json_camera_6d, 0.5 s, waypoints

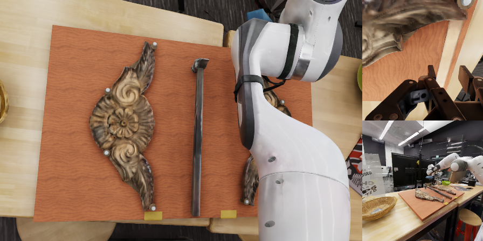R 273 -182 772, 12 10 99, -2 -99 10, 38. Camera 732, 24 -13 -96
{"arm": {"position": [0.273, -0.182, 0.772], "rotation": [-0.992, 0.035, 0.120, -0.023, -0.995, 0.100], "gripper": 0.038}}

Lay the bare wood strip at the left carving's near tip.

{"arm": {"position": [0.278, -0.187, 0.783], "rotation": [-0.982, 0.001, 0.190, 0.027, -0.989, 0.146], "gripper": 0.038}}
